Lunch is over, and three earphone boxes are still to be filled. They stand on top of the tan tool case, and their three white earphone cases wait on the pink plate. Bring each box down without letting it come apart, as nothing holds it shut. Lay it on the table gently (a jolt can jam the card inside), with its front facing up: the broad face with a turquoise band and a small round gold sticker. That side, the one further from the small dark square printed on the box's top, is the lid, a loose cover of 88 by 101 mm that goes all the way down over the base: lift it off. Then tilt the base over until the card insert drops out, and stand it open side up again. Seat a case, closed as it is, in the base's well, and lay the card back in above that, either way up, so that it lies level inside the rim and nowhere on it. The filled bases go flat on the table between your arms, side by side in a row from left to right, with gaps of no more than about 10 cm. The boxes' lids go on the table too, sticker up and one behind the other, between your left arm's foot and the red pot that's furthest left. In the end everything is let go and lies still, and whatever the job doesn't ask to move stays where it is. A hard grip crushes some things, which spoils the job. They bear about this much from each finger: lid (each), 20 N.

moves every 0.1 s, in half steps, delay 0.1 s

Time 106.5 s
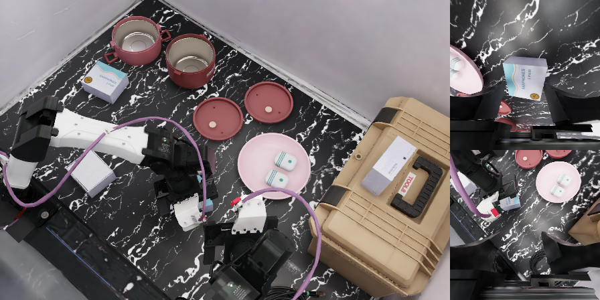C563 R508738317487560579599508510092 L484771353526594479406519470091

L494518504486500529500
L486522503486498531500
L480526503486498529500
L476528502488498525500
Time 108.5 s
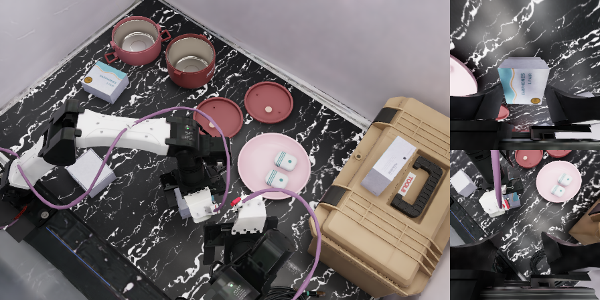C563 R508738317487560579599508510092 L485767353508595471405498469088

L496430502
L469450520502492502500
L444468538502486504500
L444472542502484502500
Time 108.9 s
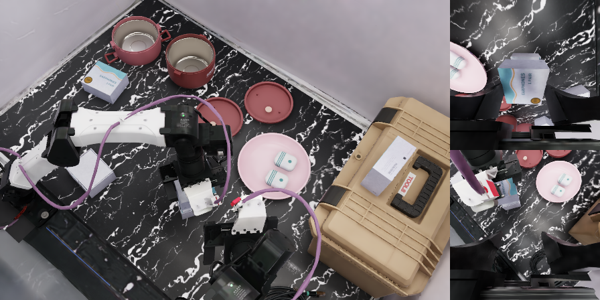C563 R508738317487560579599508510092 L484758354507595470405497469088

L449458549503482492500
L455452551505482484500
L447464553505480484500
L450474559505478484500
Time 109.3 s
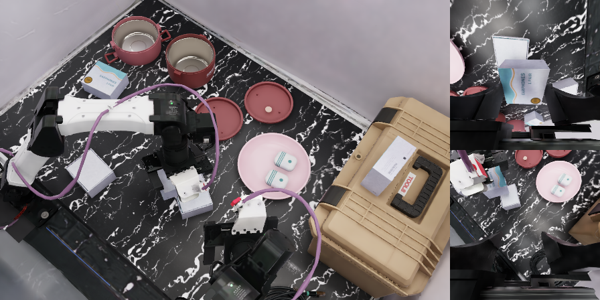C563 R508738317487560579599508510092 L472757361503595470408491461088

L454480563507478482500
L456482561507478482500
L456484561507480482500
L456484561509480481500
